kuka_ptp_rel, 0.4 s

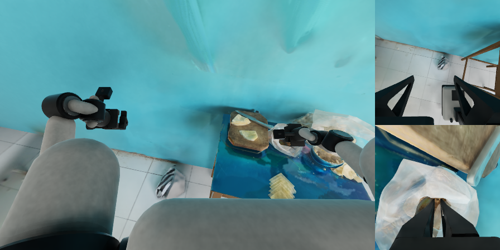R joints -5 52 -5 -84 -34 -13 -44, 551 -411 27, 50 13 -86, 86 0 50, 12. L joints 7 35 30 -133 64 89 20, 481 345 197, 58 1 -81, 1 -100 0, 89. Torso joints 657. Base. Camera 63 61 619, 70 0 -72, 1 -100 0

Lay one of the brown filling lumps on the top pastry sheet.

R: PTP_REL {A1 -1.43, A2 -1.96, A3 -0.33, A4 2.50, A5 -1.54, A6 -0.93, A7 0.29}
R: GRIP(12.6)
